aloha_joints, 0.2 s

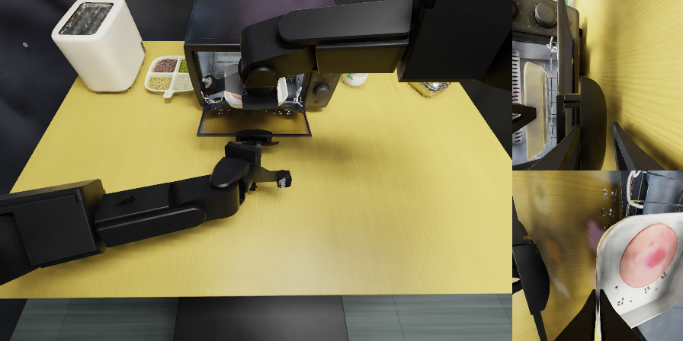R joints -81 13 101 -85 -55 13 71, 602 19 105, 38 1 -92, 92 6 38, 4. L joints 35 -30 -80 105 -28 0 -52, 529 22 36, 86 -35 -37, -39 0 -92, 31. Torso joints 100. Base. Camera 217 25 470, 50 -1 -87, 0 -100 1
[0.609, -0.529, -1.402, 1.824, -0.493, 0.003, -0.902, 0.31, -1.416, 0.223, 1.755, -1.479, -0.964, 0.229, 1.233, 0.04, 0.100, 0.000, 0.000, 0.000]

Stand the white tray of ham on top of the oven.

[0.609, -0.529, -1.402, 1.824, -0.493, 0.003, -0.902, 0.30, -1.420, 0.249, 1.753, -1.566, -0.964, 0.198, 1.261, 0.00, 0.100, 0.000, 0.000, 0.000]
